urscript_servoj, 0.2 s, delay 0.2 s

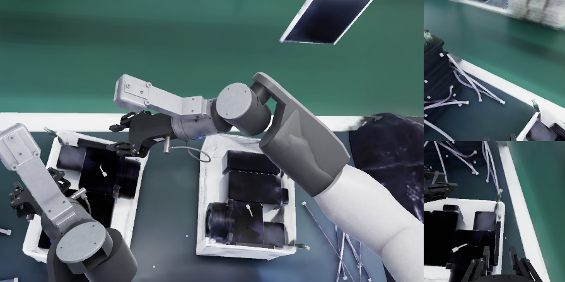R joints 44 10 -54 -81 11 47 44, 434 172 153, 11 71 -70, 99 -16 0, 29. L joints 19 -7 2 -136 -35 59 61, 354 311 163, 59 41 -69, 57 -82 0, 31. Camera 130 199 877, 37 -25 -90, -10 -97 23
servoj([0.7729, 0.1669, -0.9492, -1.4102, 0.1916, 0.8123, 0.7729]) # right
rq_move(149) # right
servoj([0.3248, -0.1165, 0.0342, -2.3705, -0.6062, 1.0252, 1.0613]) # left
rq_move(141) # left

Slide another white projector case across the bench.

servoj([0.7757, 0.1406, -0.9515, -1.3937, 0.1859, 0.8201, 0.7567]) # right
rq_move(148) # right
servoj([0.3258, -0.0895, 0.0419, -2.3705, -0.6493, 1.0107, 1.0960]) # left
rq_move(145) # left
